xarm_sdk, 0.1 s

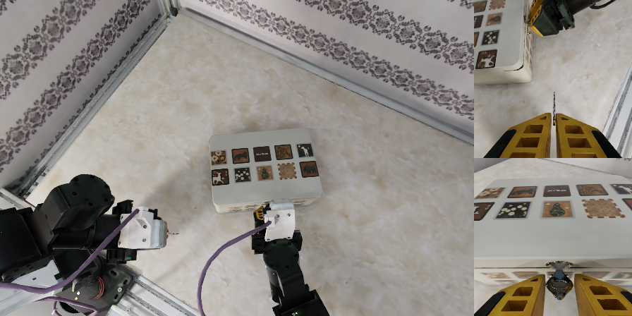R 304 3 83, 72 50 -49, 57 -82 0, 23. L 149 161 169, 37 -61 -70, -86 -51 -1, 1. Camera 164 12 752, 30 16 -94, 49 -87 1
right.set_servo_cartesian([303.6, 3.4, 83.3, 179.7, -60.7, 35.1])
right.set_gripper_position(209)
left.set_servo_cartesian([148.7, 160.6, 168.6, -179.2, -45.5, -59.7])
left.set_gripper_position(11)

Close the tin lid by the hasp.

right.set_servo_cartesian([304.3, 7.4, 75.9, 180.9, -67.0, 34.0])
right.set_gripper_position(184)
left.set_servo_cartesian([148.7, 160.5, 168.4, -179.1, -45.5, -59.7])
left.set_gripper_position(0)
